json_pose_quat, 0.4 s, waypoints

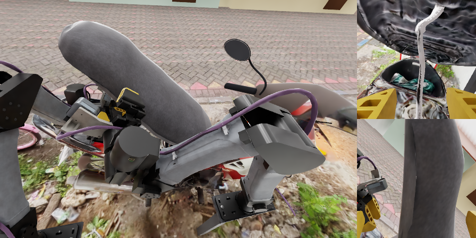R 228 84 298, 98 14 14, 0 -69 73, 93. L 387 74 131, -3 -100 -3, -98 2 21, 43. Camera -84 4 561, 67 -22 -71, -20 -97 11
{"right": {"position": [0.228, 0.084, 0.298], "rotation": [0.252, 0.580, 0.306, 0.712], "gripper": 0.093}, "left": {"position": [0.387, 0.074, 0.131], "rotation": [0.545, 0.552, -0.460, 0.431], "gripper": 0.043}}

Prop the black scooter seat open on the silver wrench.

{"left": {"position": [0.389, 0.074, 0.133], "rotation": [0.544, 0.553, -0.459, 0.433], "gripper": 0.044}}
